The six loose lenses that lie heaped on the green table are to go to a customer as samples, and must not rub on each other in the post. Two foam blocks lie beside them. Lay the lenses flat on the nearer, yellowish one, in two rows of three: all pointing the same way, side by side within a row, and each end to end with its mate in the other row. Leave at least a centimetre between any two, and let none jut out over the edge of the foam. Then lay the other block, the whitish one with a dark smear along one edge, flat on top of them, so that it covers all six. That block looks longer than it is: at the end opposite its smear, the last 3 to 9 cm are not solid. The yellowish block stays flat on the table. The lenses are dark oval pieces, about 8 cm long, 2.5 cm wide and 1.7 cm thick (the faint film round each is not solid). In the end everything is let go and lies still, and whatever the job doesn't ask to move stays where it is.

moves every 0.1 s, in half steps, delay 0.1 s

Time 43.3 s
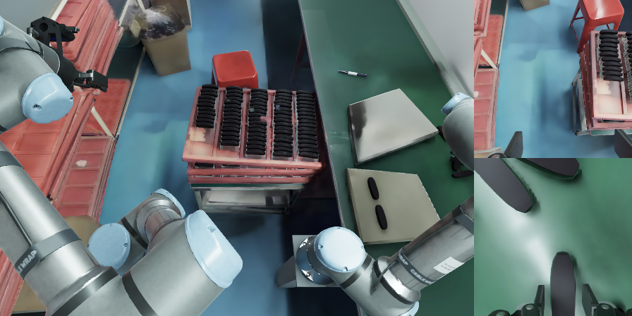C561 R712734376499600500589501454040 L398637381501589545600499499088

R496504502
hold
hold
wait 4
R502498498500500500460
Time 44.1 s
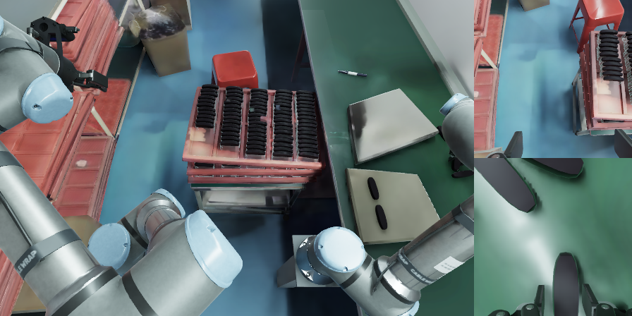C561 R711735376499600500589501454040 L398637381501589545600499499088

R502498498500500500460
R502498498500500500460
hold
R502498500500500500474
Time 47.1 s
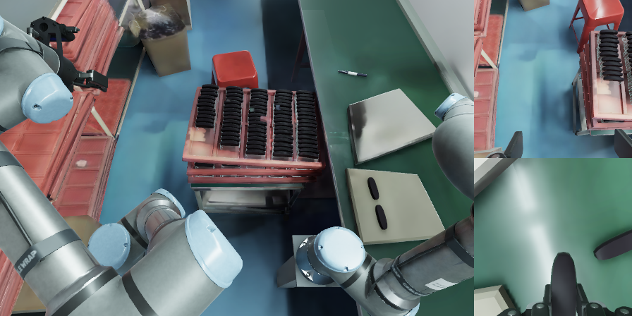C561 R684715356499600500596501473026 L398637381501589545600499499088

R326498375500474500490
R326500375500476500490
R326500375500476500490
R326500375500476500490
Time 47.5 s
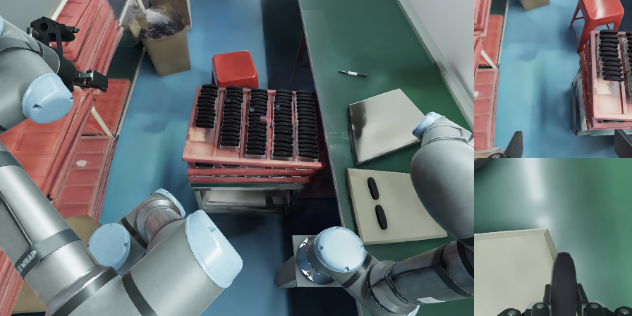C561 R663715341499600500599501483026 L398637381501589545600499499088

R326502375500474500490
R334514379500474500490
R341528384500474500490
R381550413500478500490
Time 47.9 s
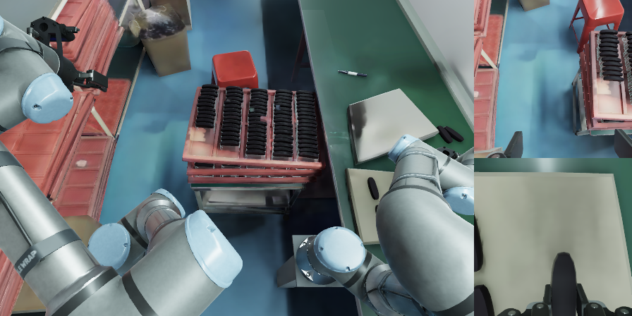C561 R642716327499600500600501493026 L398637381501589545600499499088

R421570441500480500490
R455568466500486500490
R477560484500490498490
R491544491
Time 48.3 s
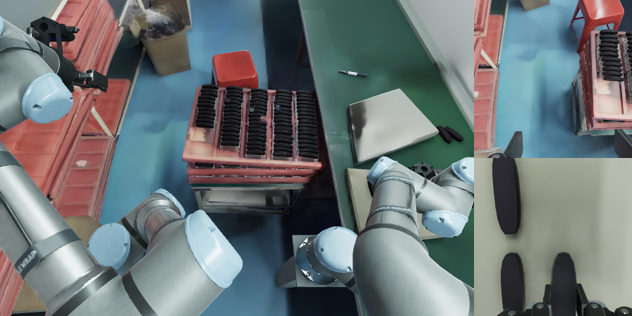C561 R633722320499600500600501500026 L398637381501589545600499499088

R496532496
R498520498
R500510500
R500506500
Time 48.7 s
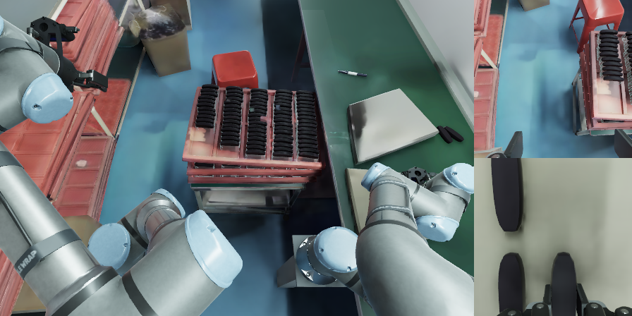C561 R632727319500600500600500502026 L398637381501589545600499499088

hold
hold
hold
hold
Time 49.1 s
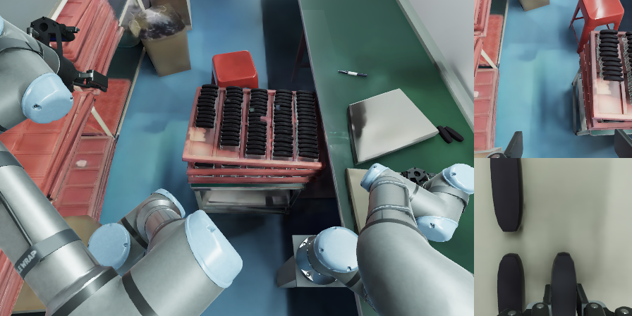C561 R632727319500600500600500502026 L398637381501589545600499499088

hold
R500498500500500500514
R500498500500500500514
R500486500500500500514
R500474500500500500514
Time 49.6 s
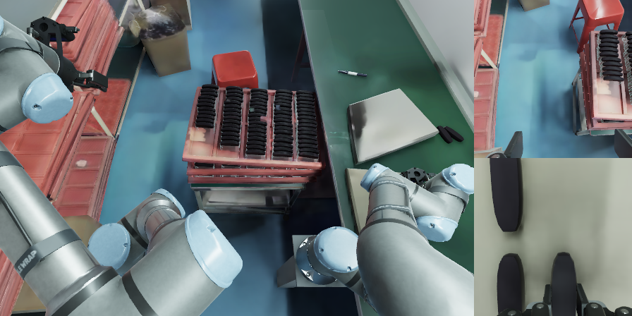C561 R632727319500600500600500502028 L398637381501589545600499499088

R511448507500516500511
R521426512502534500500
R565432536502550500500
R605444557502562500500
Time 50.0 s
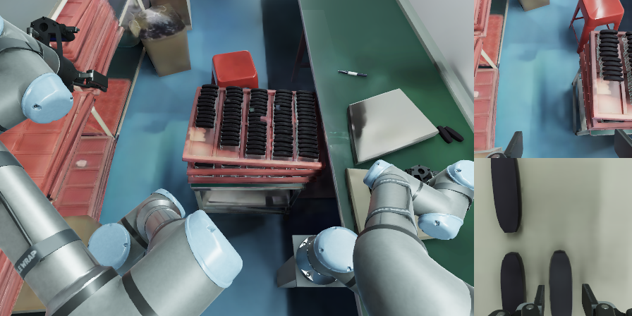C561 R634721320500600500600500494040 L398637381501589545600499499088

R640464576500570500500
R663480588500576500500
R676490596500578500500
R684496598500580500500
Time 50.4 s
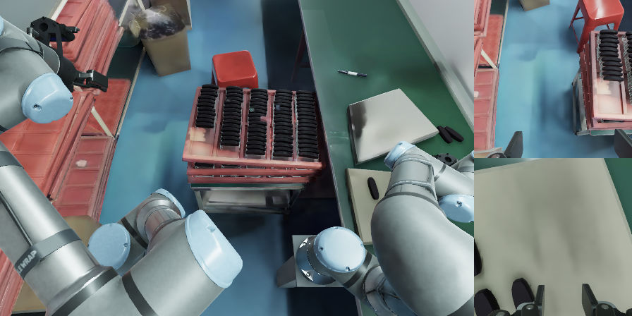C561 R650717329500600500594500466040 L398637381501589545600499499088

R686498598500580500500
R688500599500580500500
R688500599500580500500
R686502598500580500500
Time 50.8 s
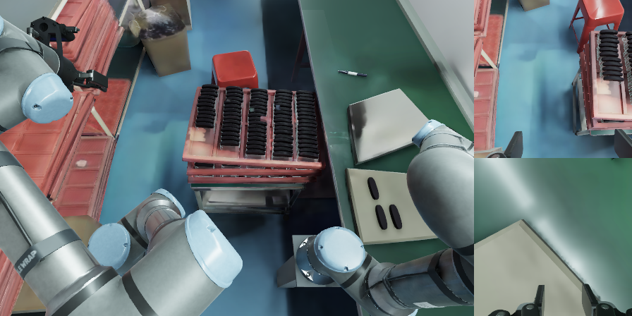C561 R670716340500600500580500440040 L398637381501589545600499499088

R686502598500582500500
R686502598500582500500
R680510596500580500500
R675518591500578500500
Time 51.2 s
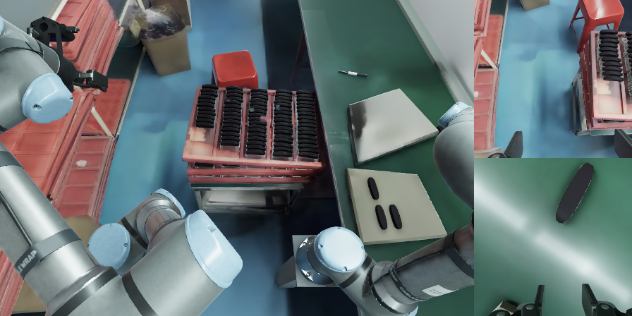C561 R695716354500600500552500415040 L398637381501589545600499499088

R634538570502570500500
R596554548502562500500
R556556529500548500500
R531552515500536500500
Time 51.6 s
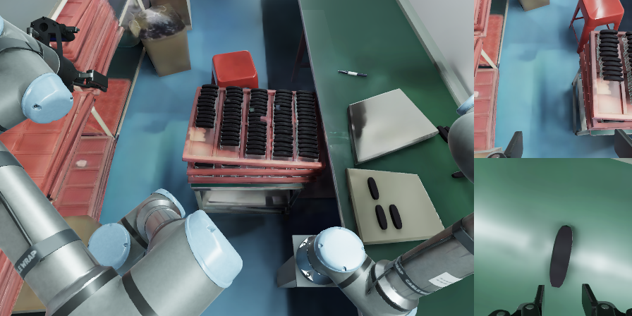C561 R710721362500600500526500403040 L398637381501589545600499499088

R515540507500522500500
R510530503500514500500
R506520501500508500500
R504512500
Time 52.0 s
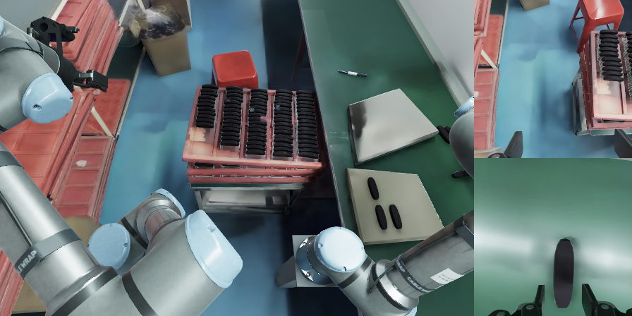C561 R712725363500600500517500401040 L398637381501589545600499499088

R502508500
R502504500
hold
hold
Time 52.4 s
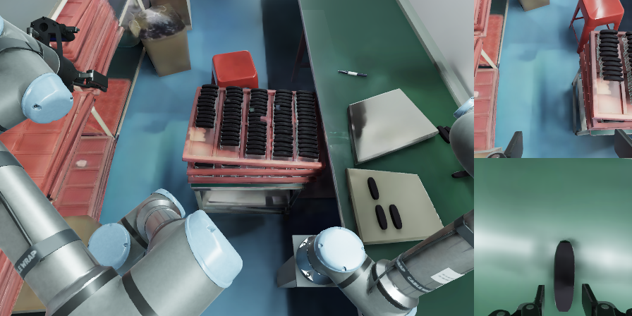C561 R712726363500600500516500401040 L398637381501589545600499499088

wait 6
R504512498
R508524497500502500500
R508530497
R508534497500504500500
R506532499
R502530498
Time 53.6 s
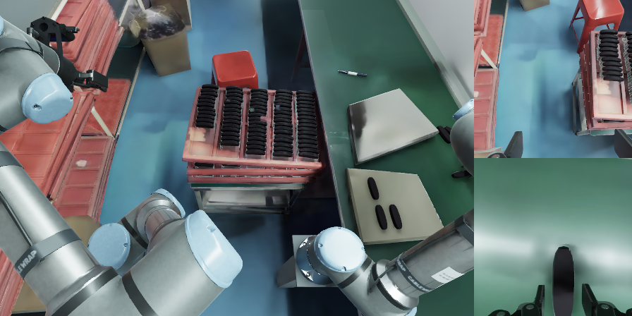C561 R713730363500600500515500401040 L398637381501589545600499499088

R500528498
R498528498
R498524498
R498520498
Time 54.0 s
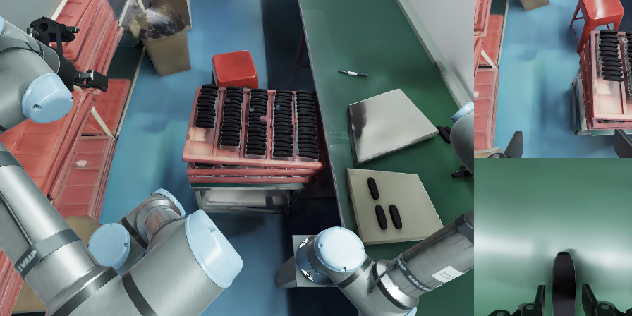C561 R714733363500600500514500401040 L398637381501589545600499499088

R498514500
R496510500
R496506500
R496504498
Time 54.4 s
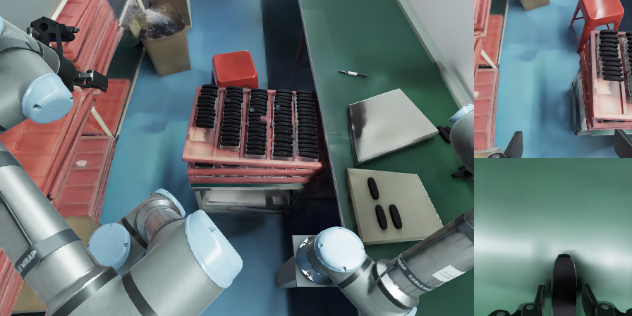C561 R714734363500600500514500401040 L398637381501589545600499499088

R496504498
R498504500
hold
hold
hold
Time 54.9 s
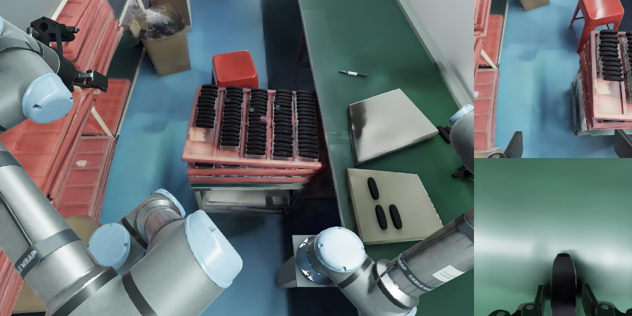C561 R714735362500600500514500401040 L398637381501589545600499499088

hold
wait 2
R500498500500500500460
R500498500500500500460
R500498500500500500460
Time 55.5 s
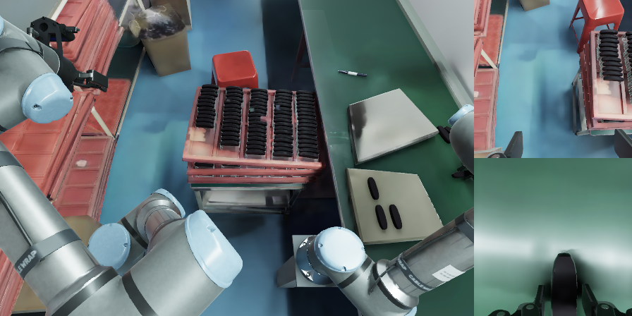C561 R713735362500600500514500401040 L398637381501589545600499499088

hold
R500498500500500500474
R500498500500500500475
R500498500500500500475
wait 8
R500488500
R500476500
R500440500500488500490
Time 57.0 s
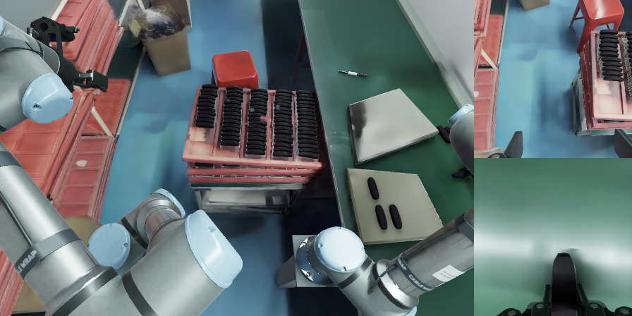C561 R713734362500600500514500401026 L398637381501589545600499499088

R500408500500476500490
R466390493500452500490
R431384486500432500490
R384412476500422500490
